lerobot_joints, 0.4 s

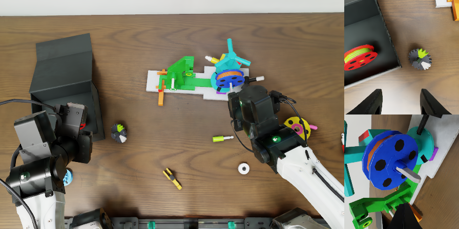R joints 26 74 45 -12 10 95, 349 -118 178, 74 15 -65, -62 -21 -75, 0. L joints 16 52 51 -57 15 23, 234 277 211, 56 -8 -82, -16 -99 -1, 34. Camera 42 40 915, 33 2 -94, 0 -100 -2
{"right_j1.pos": 25.7, "right_j2.pos": 74.4, "right_j3.pos": 44.8, "right_j4.pos": -12.2, "right_j5.pos": 10.0, "right_j6.pos": 95.5, "right_grip.pos": 0, "left_j1.pos": 16.1, "left_j2.pos": 52.2, "left_j3.pos": 50.8, "left_j4.pos": -56.6, "left_j5.pos": 14.9, "left_j6.pos": 22.7, "left_grip.pos": 37}

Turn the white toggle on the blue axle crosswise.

{"right_j1.pos": 26.2, "right_j2.pos": 80.5, "right_j3.pos": 49.5, "right_j4.pos": -13.4, "right_j5.pos": 15.7, "right_j6.pos": 106.1, "right_grip.pos": 0, "left_j1.pos": 16.1, "left_j2.pos": 52.2, "left_j3.pos": 50.8, "left_j4.pos": -56.6, "left_j5.pos": 14.9, "left_j6.pos": 22.7, "left_grip.pos": 37}
